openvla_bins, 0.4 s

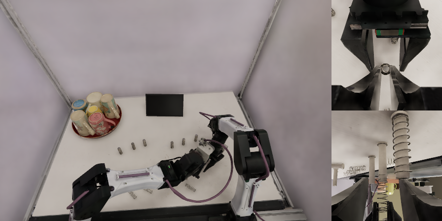R 170 261 827, -32 85 43, 70 51 -50, 46. L 156 241 790, 63 -8 77, 69 52 -50, 15. Camera 859, -3 -66 -75

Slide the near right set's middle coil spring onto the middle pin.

135 113 120 128 128 128 135 130 133 136 128 128 128 39
